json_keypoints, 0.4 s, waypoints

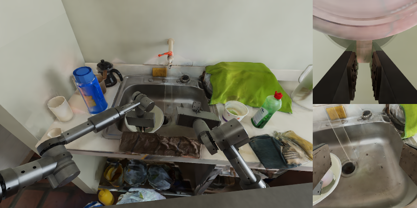R 521 -197 170, 87 -14 -48, -23 -97 -13, 75. L 611 30 -93, 8 -3 -100, -24 -97 1, 11. Base. Head -6 45. Camera 84 -7 657, 70 -6 -71, -9 -100 -1
{"right": {"points": [417.3, -180.6, 227.7, 531.9, -151.7, 176.2, 510.5, -243.0, 164.0]}, "left": {"points": [601.3, 33.3, 26.8, 607.0, 15.0, -92.7, 614.5, 45.2, -92.9]}, "base": [0.0, 0.0, 0.000], "head": [-0.103, 0.786]}

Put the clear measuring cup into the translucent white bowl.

{"right": {"points": [416.9, -180.8, 226.9, 531.3, -151.5, 174.6, 509.8, -243.5, 162.7]}, "left": {"points": [600.6, 32.5, 27.1, 604.7, 5.1, -92.2, 616.7, 52.9, -92.6]}}
